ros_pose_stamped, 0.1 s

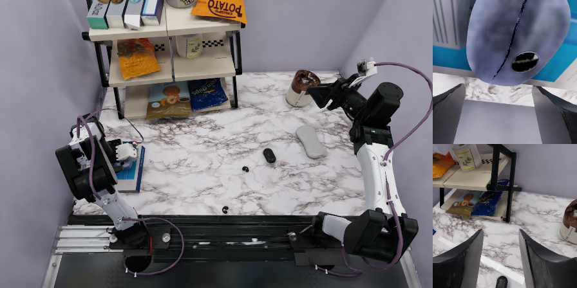R 372 -264 352, 85 52 -1, 50 -82 -27, 44. L 258 470 27, 0 -2 -100, -97 -24 1, 81. Camera -184 54 959, 50 -1 -86, -1 -100 1
right_pose: {position: {x: 0.3716, y: -0.2639, z: 0.3517}, orientation: {x: -0.705, y: -0.100, z: -0.644, w: 0.280}}
right_gripper: {position: 0.0445}
left_pose: {position: {x: 0.2576, y: 0.4702, z: 0.0273}, orientation: {x: 0.787, y: -0.617, z: 0.006, w: 0.009}}
left_gripper: {position: 0.0807}

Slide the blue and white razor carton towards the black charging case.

right_pose: {position: {x: 0.3716, y: -0.2639, z: 0.3519}, orientation: {x: -0.705, y: -0.100, z: -0.644, w: 0.280}}
right_gripper: {position: 0.0446}
left_pose: {position: {x: 0.2450, y: 0.4147, z: 0.0239}, orientation: {x: 0.795, y: -0.600, z: 0.065, w: 0.063}}
left_gripper: {position: 0.0828}
